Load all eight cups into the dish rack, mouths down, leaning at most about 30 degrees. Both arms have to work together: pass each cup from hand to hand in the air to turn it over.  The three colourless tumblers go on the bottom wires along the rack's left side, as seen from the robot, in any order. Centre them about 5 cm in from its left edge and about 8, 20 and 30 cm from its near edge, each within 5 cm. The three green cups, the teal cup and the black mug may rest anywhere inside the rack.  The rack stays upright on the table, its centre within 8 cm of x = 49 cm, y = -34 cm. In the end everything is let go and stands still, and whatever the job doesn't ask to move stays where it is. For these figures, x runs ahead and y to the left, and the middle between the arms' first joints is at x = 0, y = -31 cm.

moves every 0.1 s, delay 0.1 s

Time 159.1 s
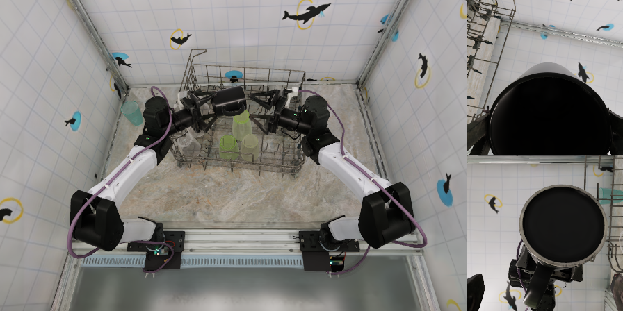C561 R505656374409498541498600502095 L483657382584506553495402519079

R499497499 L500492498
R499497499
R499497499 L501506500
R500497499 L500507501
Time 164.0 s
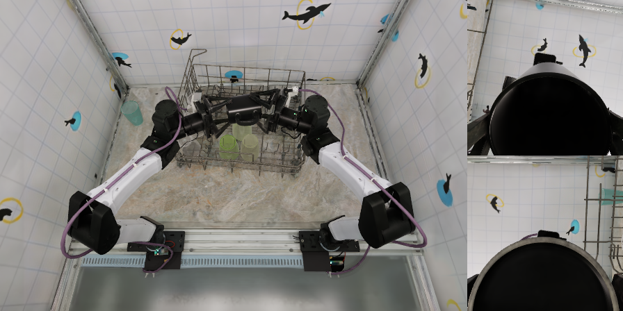C561 R505655374409497541498600502095 L494653372591503541496401516079

R501501500499500500460
R500501500499500500460
R500501500499500500460
R500501500499500500460
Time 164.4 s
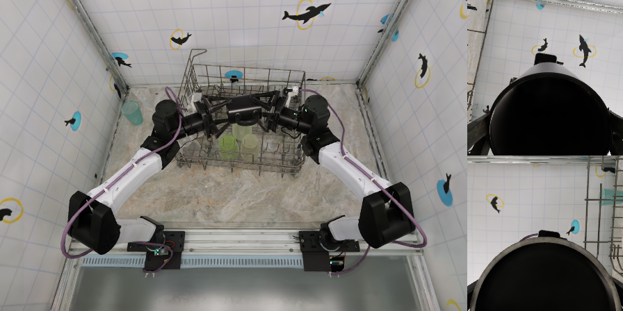C561 R505655374409497541498600503080 L494653372591503541496401516079

L500500500500500500518
L500500500500500500518
L500500500500500500516
R500497500 L500504500
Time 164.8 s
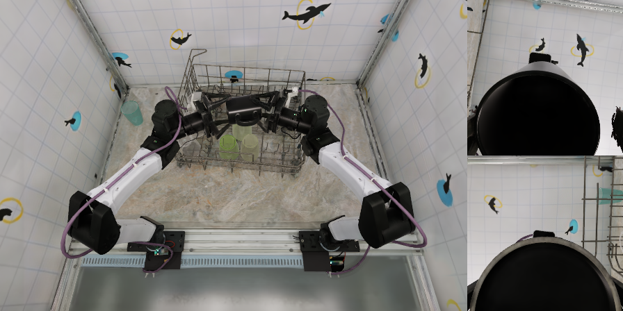C561 R505656374409498541499600501080 L494652372591502541495401514095

R500497500 L500504500
R500497500 L500504500
R500497500 L495510496496502502500
R500497500 L491515493495503502500
R500496500502500500490 L480508488497505502500
R500493500503500500490 L471500483499507502500
R501496500506497496490 L459502483496505507500
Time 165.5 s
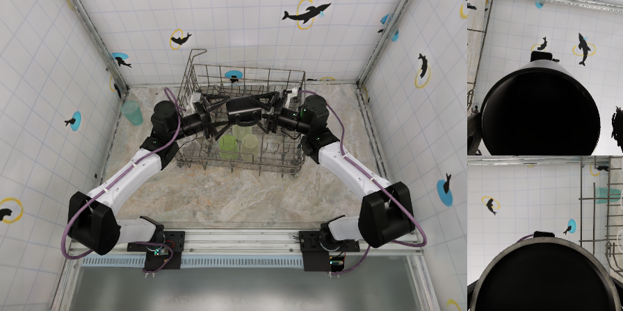C561 R505657375409500541499600499080 L492654372592502540496401515095

R502501499509494491490 L454509484493503513500
R505510499514488482490 L456518491489501517500
R509514498519483476490 L461523498487500519500
R513515500522482472490 L461527502485498522500
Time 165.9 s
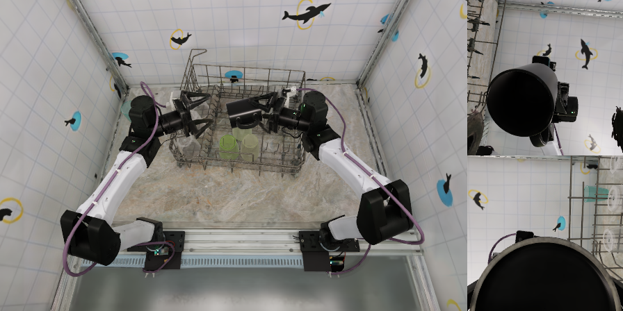C561 R506661376407508537510599503080 L478651372589509544504401513095

R515517499522482471490 L458531504484497525500
R516519501522482471490 L453535507483497528500
R518521502521483470490 L449538506481497531500
R518522501521482470490 L442540510482496533500
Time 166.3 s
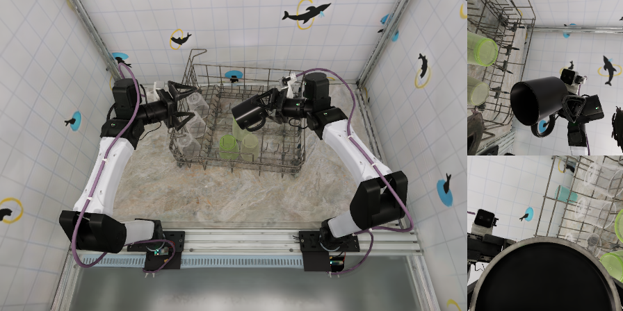C561 R512664381409528530536590526080 L464651379581530550525404516095

R519522499520481470490 L437542511482497534500
R522522500521479468490 L429547515481497535500
R525522502521477466490 L424550518481496535500
R528523503521474462490 L421554520480496535500
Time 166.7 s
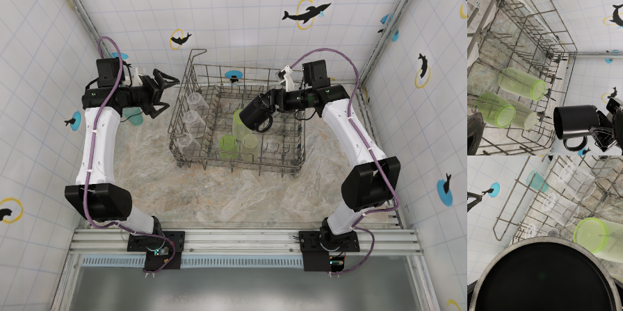C561 R518669387417549524554567550080 L444655393562555555553418523095

R530525501521472460490 L421555520479495535500
R527526504521470459490 L422556519478496535500
R525526507521469458490 L422557518478496534500
R507530517523469464490 L421559520482498535500
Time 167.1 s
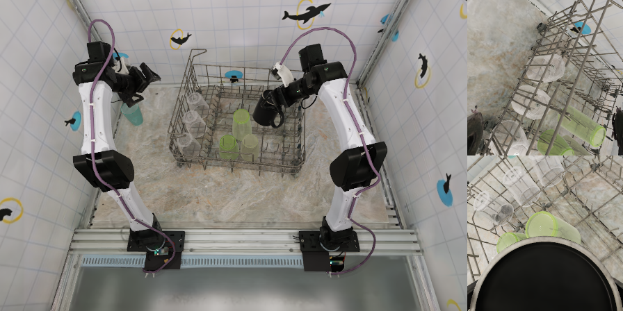C561 R526672396435572524559528576080 L419666409533576555575443533095

R490535524524468470490 L420560524486500536500
R480533514515477485490 L422571520486504535500
R479525507508486498490 L423579520486507535500
R489514500502494503490 L430572516489508531500
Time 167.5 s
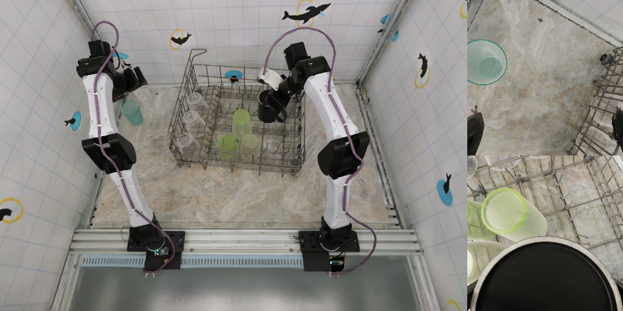C561 R525682404450583524542499591080 L397682422504586551590474536095

R495506495499497504490 L438565514491509528500
R496492492500497504490 L462545501491506515500
R496488491500497504490 L482529491491503504500
R496489489499497504490 L493520486491501499500
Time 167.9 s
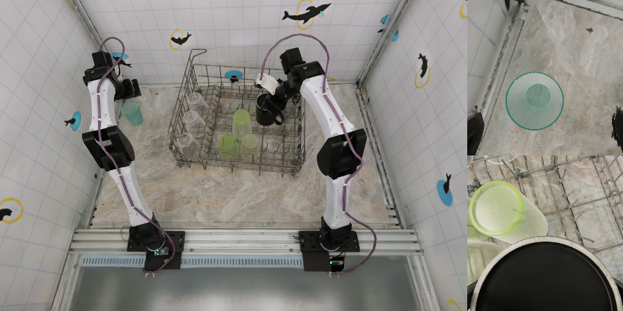C561 R524687405450584523540499591080 L382696428486586549595498530095

R496489490499497504490 L496519484490500497500
R496489489499497504490 L496519484490500497500
R496489489499497504490 L496519484490499497500
R495489489499497504490 L496519484490499497500
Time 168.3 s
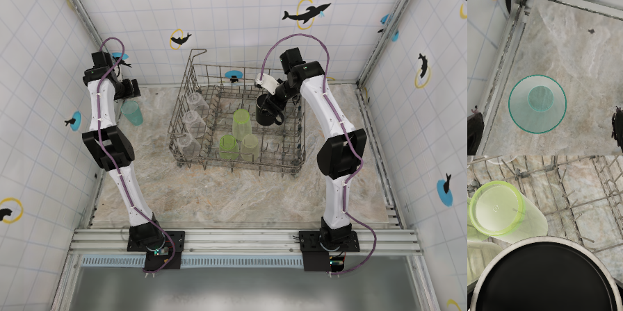C561 R524687405450584523540499591080 L381696429486586549596499529095

R496489489499497504490 L496519484491499497500
R496489490499497503490 L498518484491499497500
R497490491500498503490 L500515485491500497500
R498490492 L504514487492500497500
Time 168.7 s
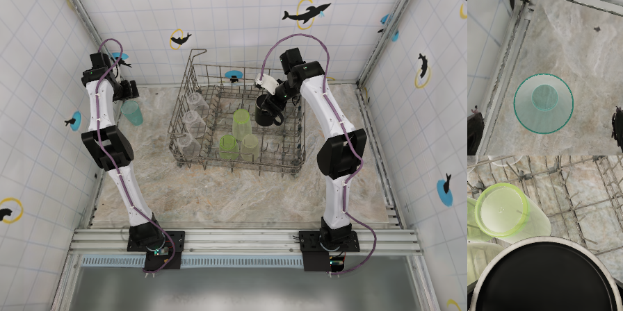C561 R523687404449583521539501592080 L379698428486587547595500530095

R499490495 L505511490494501497500
R500493496 L504503494497500498500
R501499498 L503499497
R501504500 L501498499
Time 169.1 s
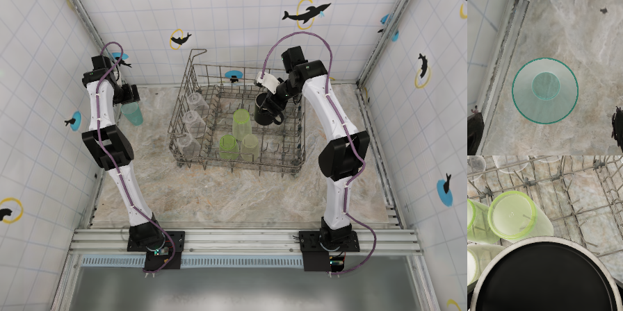C561 R522683403446581522538500592080 L380702425487590541595500530095

R501507500 L501497500
R501507500 L500497501
R501506501 L500497501
R500503502 L500497501
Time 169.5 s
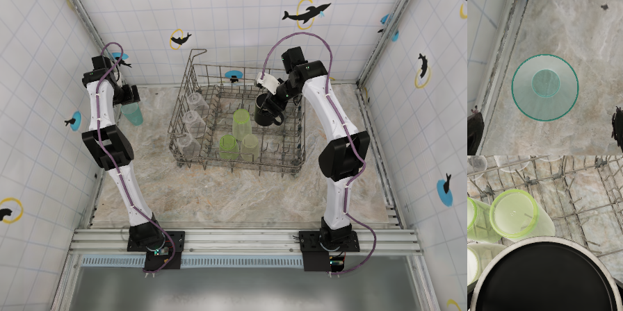C561 R523684403447582522538501592080 L380702424488591540595500530095

R500501502 L500497501
R500501502 L500497501
R500501502 L500497501
R500501502 L500497501
R500501502 L500497501
R500501502 L500497501
R500501502 L500497501
R500501502 L500497501
R500504503 L499497504
R499508504501499500490 L497496508
R498512505502499500490 L494509514
R498516506 L493530518
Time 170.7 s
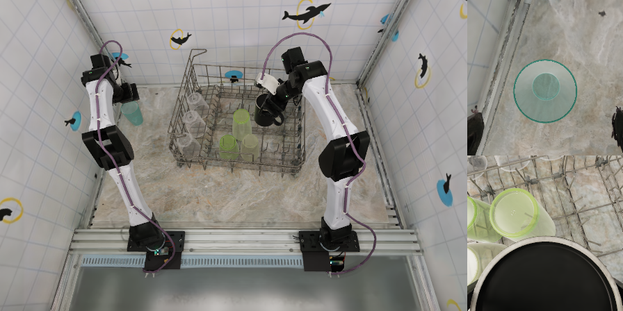C561 R523684403447582521538501592080 L379698426487589544595500530095

R497520507503500501490 L493546516498500499500
R497520508505500501490 L492546519501500500500
R497521508506500502490 L493538514
R498517508507500502490 L494531511502500501500
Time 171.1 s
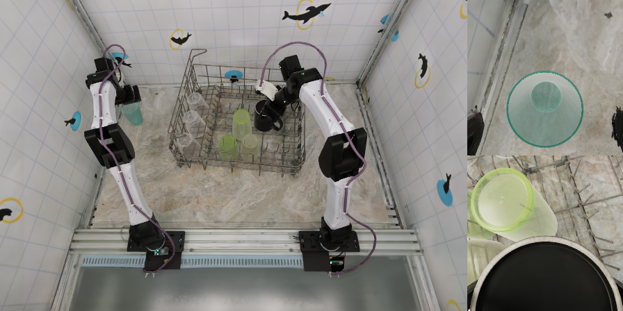C561 R523695403448583518538503592080 L378708429487590542595500530095

R498512508508500502490 L495525508
R498510507509500503490 L496520507502500501500
R499510506508500502490 L497517504501500500500
R499511504507500502490 L497511501500500500500
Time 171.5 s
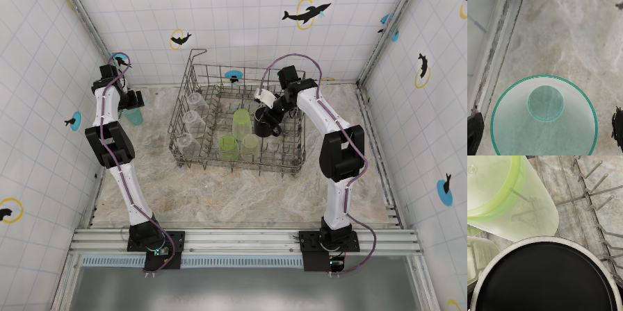C561 R523705403448583518538503592080 L378716430487590542595500530095

R499507504506500502490 L498506501
R499505503505500501490 L498505500
R499500502505500501490 L498505500
R499499502505500501490 L498504500
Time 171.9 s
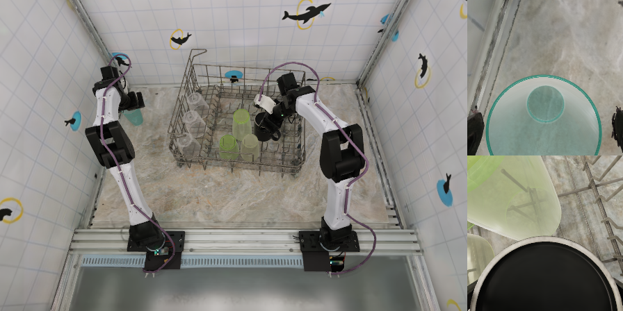C561 R523711403448583519538503593080 L378717430487590542595500530095

R500499500503500501490 L498504500
R501499498 L498504500
R501499498 L498502500
R501499498 L498499501
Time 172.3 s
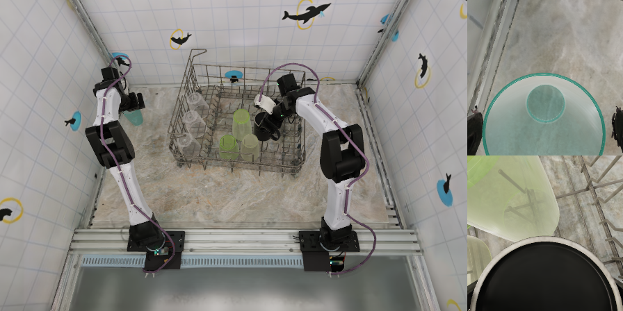C561 R523711403447583520538502593080 L378718430487590541595500530095

R501499498
R500499498
R500499498
R500499498
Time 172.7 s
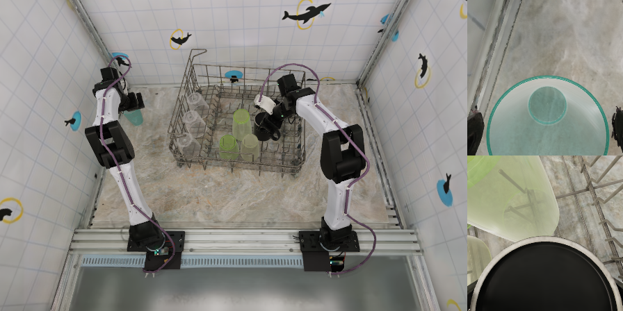C561 R523711403447582520538501593080 L377718430487590542595500530095

R501499498
hold
hold
hold
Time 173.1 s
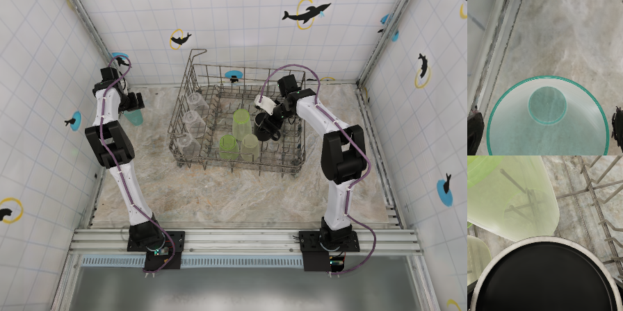C561 R523711403447582521538500593080 L377718430487590542595500530095

hold
R500499499499500500517 L501500500499501500460
R500499499499500500517 L501500500499501500460
R500499499499500500515 L501500500499501500460
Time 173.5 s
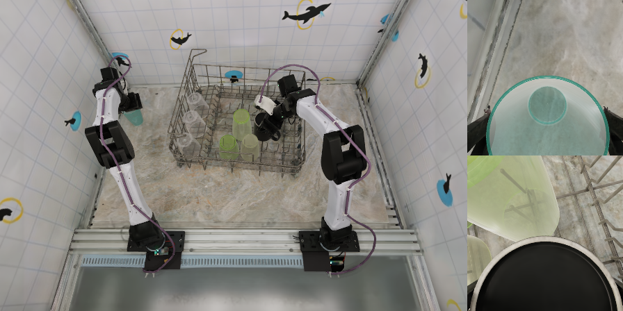C561 R523711403447582521538500593088 L377718430487590542595500530076

L501500500499500499460
R501503500 L501500500500500499460
R500503500 L500500500499500500460
R502496499 L501497499
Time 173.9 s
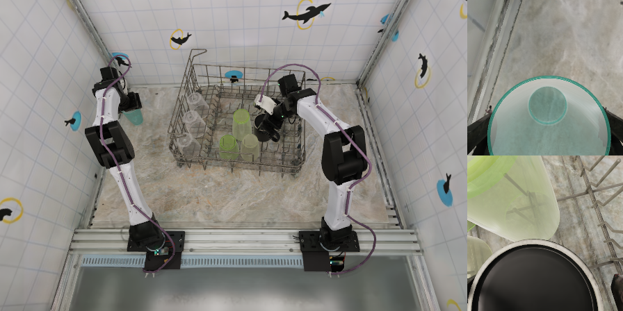C561 R522710403446581522537500593096 L377717430487590542595500530075

R504489498 L501492498
R508483495 L503491496497500499490
R510479491498499499500 L505492492495500498490
R513474488497500499500 L508487491495500498490
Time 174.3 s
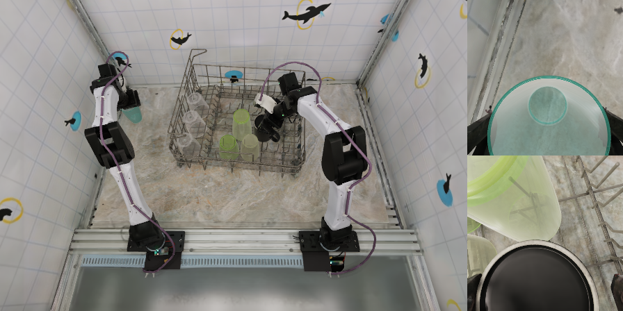C561 R523707402446582520537501593096 L377713430487589543595500530075

R516470488495501500500 L511486490495500497490
R512462481489508512500 L520478488496500494490
R508456475483514523500 L527470486498501491490
R499449475479521536500 L542468480499501484490
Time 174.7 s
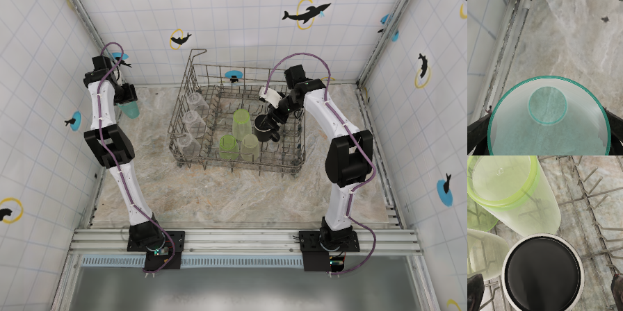C561 R526696400443579521539505592096 L379702429488589544596498529075

R490446478476525545500 L556468475500501479490
R485451479475526546500 L567449469504500474490
R483452484476525544500 L571426466510500471490
R485453486478522540500 L569409464513498466490
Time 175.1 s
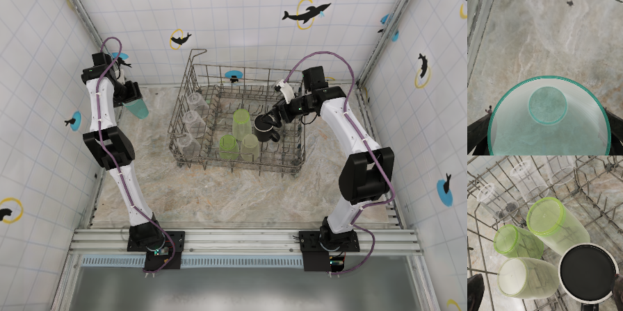C561 R524682389422557524552539576096 L391695423505590543594481528075

R487453488480521537500 L566408461512497461490
R490456492481521535500 L566415464512499457490
R493459495482522534500 L567418469512500454490
R492460496482522536500 L570427470511501453490
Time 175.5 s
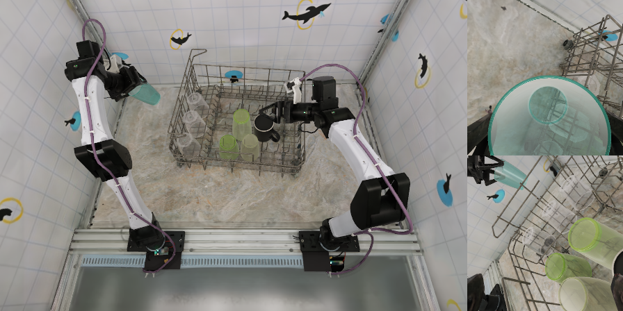C561 R521670382412534535548570553096 L409668413532576556582448524075

R491461497482522537500 L571432472512501454490
R492462503481526540500 L573444474512502458490
R494462510479530543500 L578449478513503461490
R494469514478533544500 L581457480514504464490
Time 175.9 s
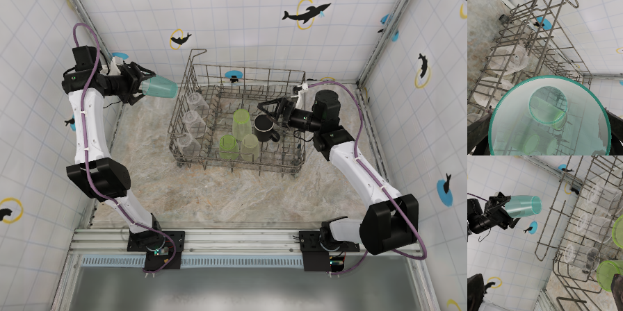C561 R515662375412513545528591530096 L429655403558555561553418523075

R495475518477534543500 L578463482514504466490
R493487514483525531500 L572470484513502468490
R493496509488516519500 L566472486513500469490
R497501505495508509500 L562474485513500470490
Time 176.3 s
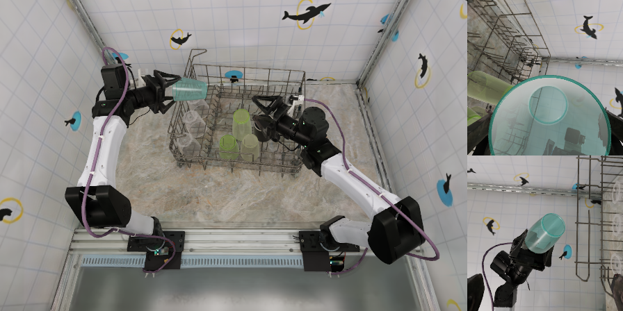C561 R507657374421499561502600505096 L454653394573533560526405520075

R497504502499503502500 L558475484513499471490
R499504503 L549478485512499474490
R500504504 L542481485510500478490
R500504504501503500500 L529487486507501485490
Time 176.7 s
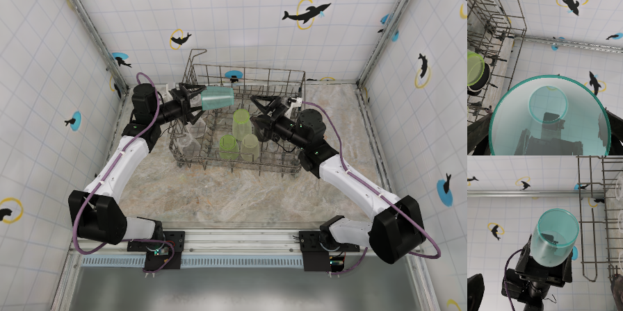C561 R505656373421498562498600501096 L475657388582515555505402519075

R500504504501503500500 L520493486503502492490
R500504504501503500500 L509491490504501495490
R500504504501503500500 L504490493504499497490
R501504504501503500500 L501490495505498497490
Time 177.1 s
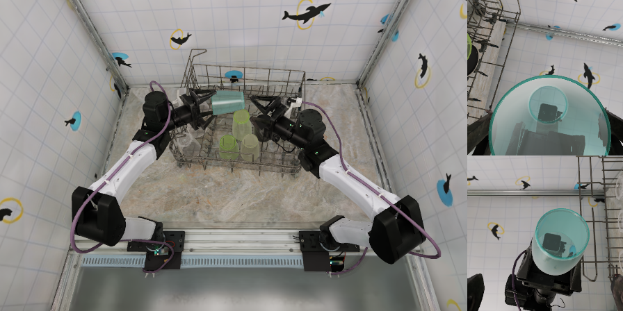C561 R505656373421498562498600501096 L482658385585511552500402521075

R502503505501503501500 L501490495505498497490
R502501505501503501500 L500490495505498497490
R501500504 L500489495505498497490
R500501503 L500488496505499497490
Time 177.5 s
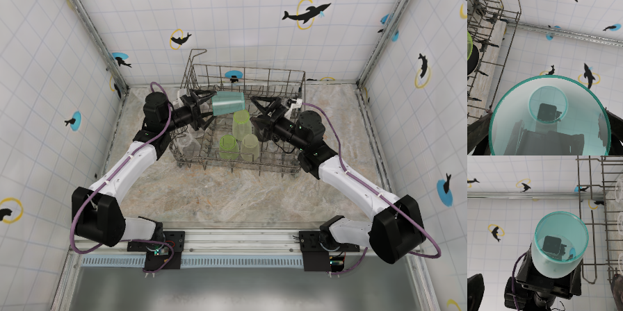C561 R505657374423497563498600502096 L482659384585511552499402521075

R499503502 L500488498505499497490
R499504501 L500492500504499498490
R499504501 L500497500
R499502500
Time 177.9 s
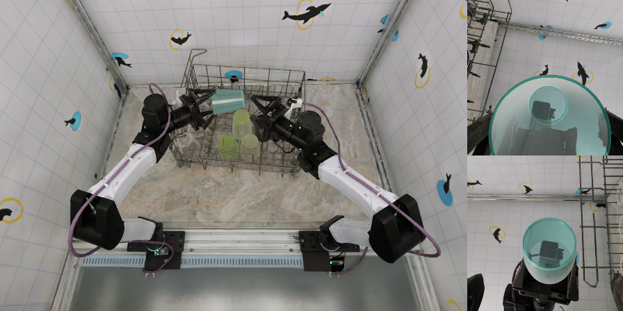C561 R505657374423496564498600503096 L482656383584506554497401516075

hold
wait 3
R500501499 L505502497499502501490
R499501498 L509501494499503501490
R499501498 L517501488499506501490
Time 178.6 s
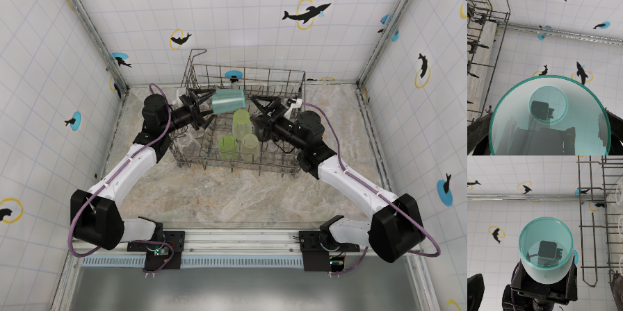C561 R505657374423497564498600503096 L483656383584505553496401516075

R499501498 L523501484499508501490
R500500498 L526502481499509501490
L526501480500509501490
L518501485500507501490
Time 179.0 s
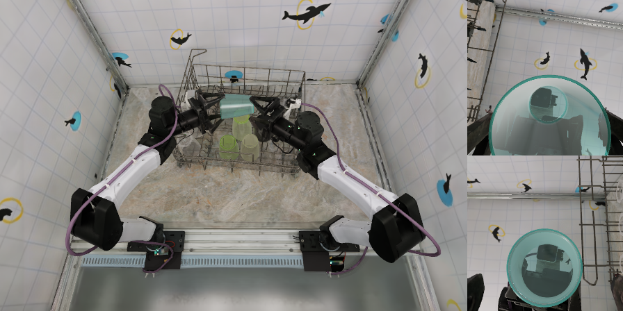C561 R505657374423497563498600503096 L490656378589506546498401516075

L512501490499504501490
L505501496
L502501498
hold
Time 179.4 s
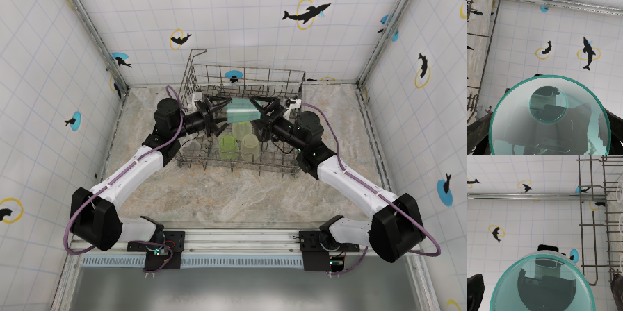C561 R505657374423497564498600503096 L494656374591506542499401516075

hold
hold
hold
hold
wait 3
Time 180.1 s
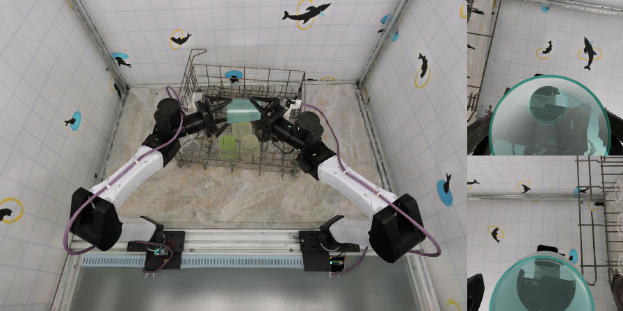C561 R505657374423497564498600502096 L494656374591506541499401517075

hold
L500498501
L500497501
L500497501
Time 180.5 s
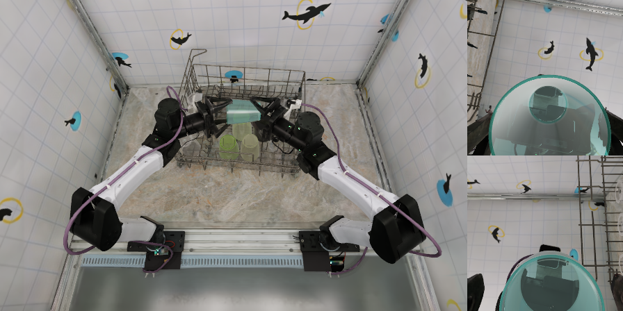C561 R505657374423497564498600502096 L494657374591507541500402518075

R500500500500500500460 L500497501
R499500500500500500460 L500497501
R500500500500500500460 L500497501
R500498500501500500460
